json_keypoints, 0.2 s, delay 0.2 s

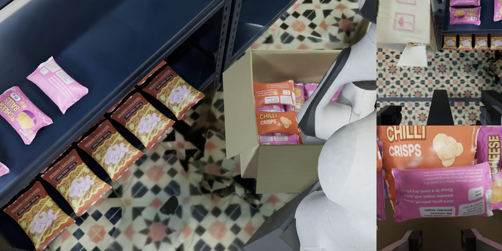R 73 -575 247, -19 19 -96, -70 -71 0, 39. L 329 272 868, 0 1 -100, 0 -100 -1, 78. Camera 139 -9 1316, 26 -28 -93, -73 -69 0
{"right": {"points": [96.5, -598.2, 362.6, 93.8, -553.9, 247.2, 52.5, -595.7, 247.2]}, "left": {"points": [329.3, 270.8, 987.9, 329.0, 222.9, 867.5, 329.0, 320.9, 868.3]}}

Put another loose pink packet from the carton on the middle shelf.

{"right": {"points": [93.5, -599.1, 361.5, 92.0, -553.3, 246.3, 48.2, -597.8, 246.1]}}
